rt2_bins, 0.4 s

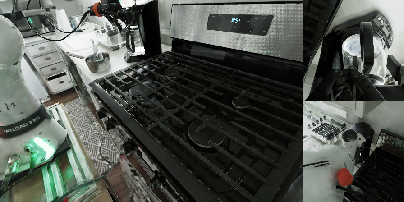R 533 284 210, 39 23 -89, -49 87 1, 52. Camera 128 -504 367, 43 67 -60, 78 -61 -12

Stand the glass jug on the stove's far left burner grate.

0 141 135 101 128 128 129 103
